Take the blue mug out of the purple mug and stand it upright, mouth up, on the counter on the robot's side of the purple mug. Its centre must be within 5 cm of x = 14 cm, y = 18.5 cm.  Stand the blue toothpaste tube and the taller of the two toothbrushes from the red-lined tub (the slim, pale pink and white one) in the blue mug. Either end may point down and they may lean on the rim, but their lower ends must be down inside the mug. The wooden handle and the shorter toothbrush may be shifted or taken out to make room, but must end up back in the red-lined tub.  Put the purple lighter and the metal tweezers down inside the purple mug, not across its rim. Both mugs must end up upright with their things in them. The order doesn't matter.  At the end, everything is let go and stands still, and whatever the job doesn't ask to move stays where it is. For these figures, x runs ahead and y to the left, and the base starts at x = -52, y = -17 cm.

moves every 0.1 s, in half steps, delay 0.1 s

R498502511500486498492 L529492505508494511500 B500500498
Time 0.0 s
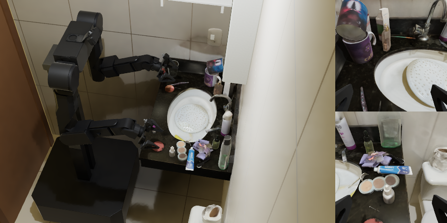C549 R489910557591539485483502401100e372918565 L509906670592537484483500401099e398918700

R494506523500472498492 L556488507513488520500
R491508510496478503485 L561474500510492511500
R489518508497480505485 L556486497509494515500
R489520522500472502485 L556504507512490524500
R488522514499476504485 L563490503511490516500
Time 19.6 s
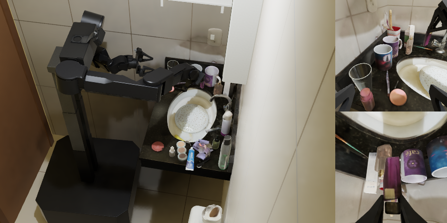C549 R543899651547578542432501574020e479828575 L478895678597520514514500401095e386908724

B518491520
B518491520
B518491520
B517491520
B517491520
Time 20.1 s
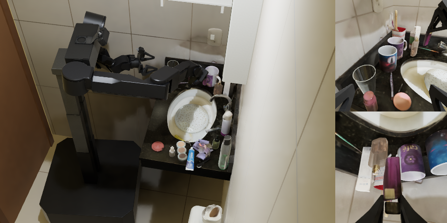C549 R547899657545578544429501570020e487828578 L480895680596520519519500402095e387908722

B517491520
B517492520
B517491520
B517491520
B517491519
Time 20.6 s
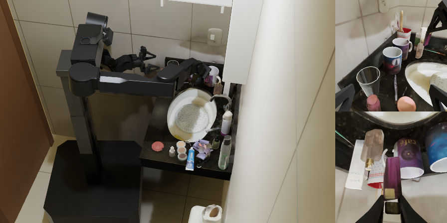C549 R551899663543578546425501567020e495828581 L483895683595520524524500403095e388908720

B517491519
B517491519
B517491520
B517491520
B517491520
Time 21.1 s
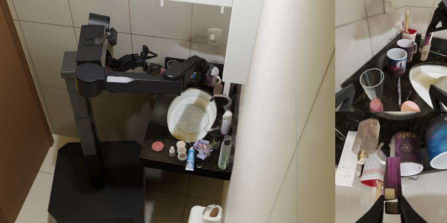C549 R554899669540578548422501563020e502828584 L485895686594520528529500404095e388908718

B517491520
B518491520
B518491520
B518491520
B517491520
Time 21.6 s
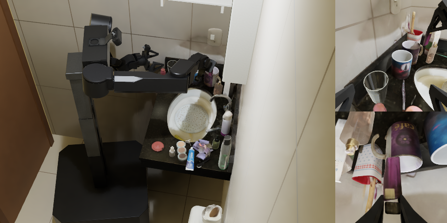C549 R557899675538578550419501559020e509828588 L487895689592520533533500406095e389908716

B517491520
B517491520
B517491520
B517491520
B517491520
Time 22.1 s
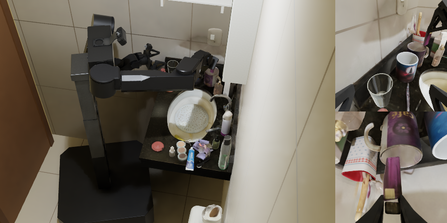C549 R560899682536578552417501555020e516828592 L489895692591520537538500408095e390908714

B517491520
B517491520
B517491520
B517491519
B517490519
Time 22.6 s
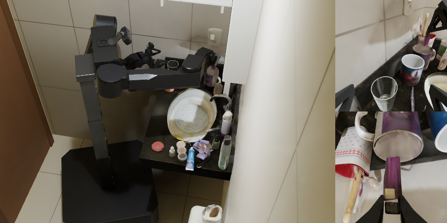C549 R562899689533578554414501551020e523828597 L491895695589520542543500410095e391908712

B512492514
B508494508
B505497504
hold
hold
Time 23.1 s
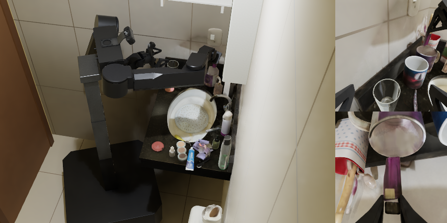C549 R563899692531578555412501548020e527829600 L493895696587520544545500411095e392908711

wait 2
R500528502
R497558503500498502490
R497572503
R495560503
R497542505
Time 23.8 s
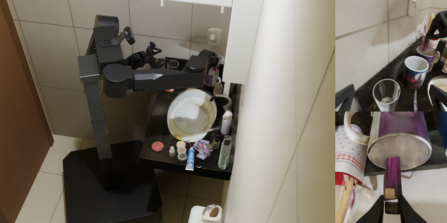C549 R564907692531578555412501547019e527833601 L493895696587520544545500411095e392908711

R501532506
R499536506500500500490
R493540505
R497530505
R499522506
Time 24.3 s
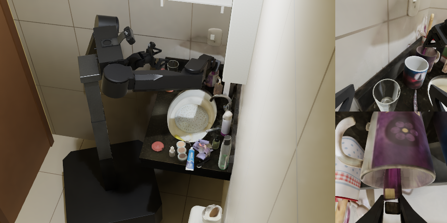C549 R563914693531578555412502547019e526838603 L493895696587520544545500411095e392908711

R499520506
R497522505
R497522505500498502490e495526505
R497520505e495524503
R499512506
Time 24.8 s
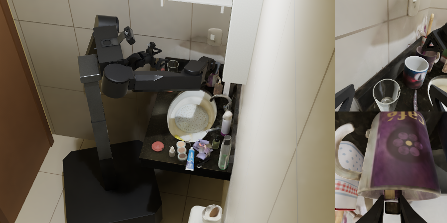C549 R563918693530578555411503545019e525841604 L493895696587520544545500411095e392908711

R499504504
R498498508
R498498508
R498498508
R498498508
R497500505
R497502503
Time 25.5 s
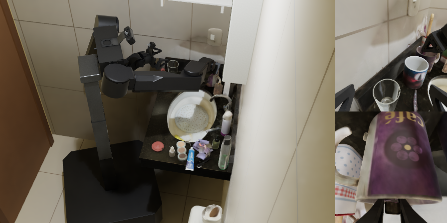C549 R563919693530578555411502546019e525843604 L493895696587520544545500411095e392908711

hold
hold
hold
hold
R500500500500500500514
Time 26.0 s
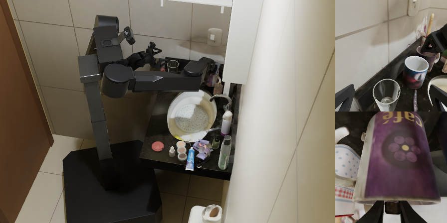C549 R563920693530578555411502546019e525843605 L493895696587520544545500411095e392908711

R500500500500500500513
R500498500500500500510
hold
R493454486
R484412470500502502500
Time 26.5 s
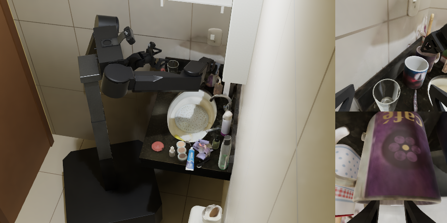C549 R563919693531578554412502547031e525842603 L493895696587520544545500411095e392908711

R477404456507508514500
R498414444512520521500
R491448434510524529500
R485458433508522528500
R482458434510522527500
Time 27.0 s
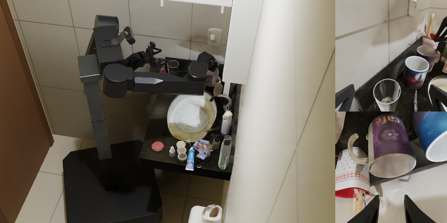C549 R559904683524580554421483559031e529835588 L493895697587520545545500411095e392908711

R485460431510524529500
R486464427510524529500
R488466426510524527500
R483476422510524529500
R480484419508524528500
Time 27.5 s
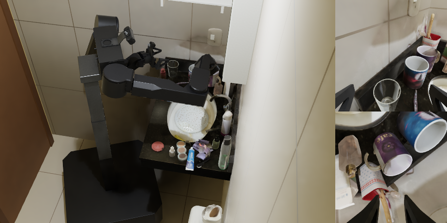C549 R555896668516581556444460573031e530835570 L493895697587520545545500411095e392908711

R482488418508524528500
R484488418510524529500
R492492445507516516500
R491496442505516515500
R484496435507520524500
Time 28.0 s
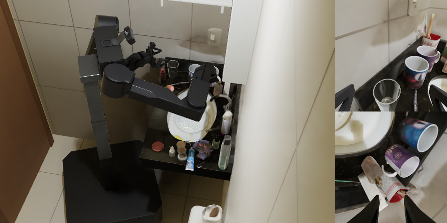C549 R552894652508580559470445578031e527839552 L493895696587520544545500411095e392908711

R491496441505516515500
R497502434503518515500
R485498433507520524500
R491500441504516517500
R497506434503518515500
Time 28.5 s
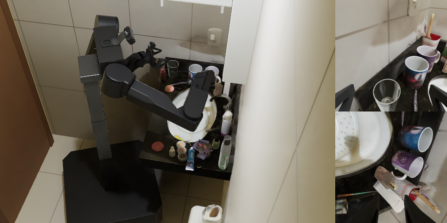C549 R549895639503578562494438578031e522843540 L493895696587520544545500411095e392908711

R489500434505520522500e463522436
R492504437505516515500e466520443
R492508435504520517500
R483504430505520522500
R492504437503516515500
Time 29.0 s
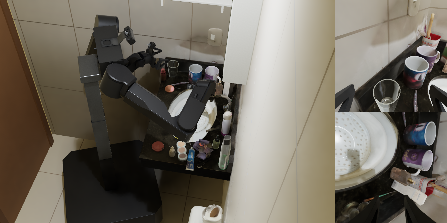C549 R546896627499575566517435574031e515847529 L493895696587520544545500411095e392908711

R493510431502520517500
R487506433507522522500
R493510433503518515500
R494512429500518516500
R487510429505520522500
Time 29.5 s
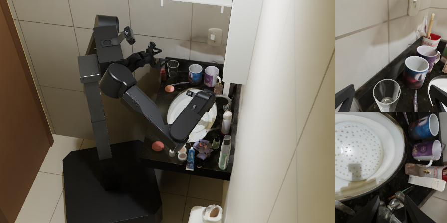C549 R543899613497572570539437567031e507849517 L493895696587520544545500411095e392908711

R494514429502520517500
R493518424500522516500
R492512426504522519500
R496516425500520516500
R497520421500522518500
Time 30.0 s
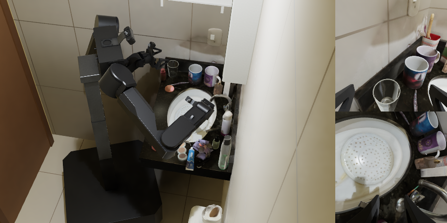C549 R540902600496568573559443557031e498848508 L493895696587520544545500411095e392908711

R493516423503524521500
R493518423500522518500
R496520419500522518500
R493516423504522519500
R492520420500522518500
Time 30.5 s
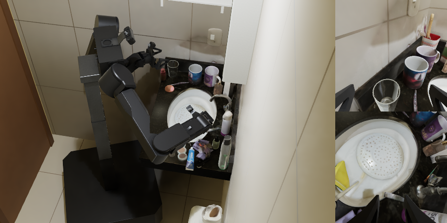C549 R537906586496563577576452543031e489846501 L493895696587520544545500411095e392908711

R490520418500522518500
R490518420504522519500
R490522418500522518500
R489524413500522518500
R487520415502522519500
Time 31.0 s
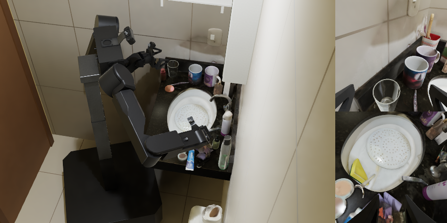C549 R534911571499559581589464528031e482842496 L493895696587520544545500411095e392908711

R483528412499522520500
R483526412499522520500
R483524412499522520500
R480524409499522520500
R480524409499522520500
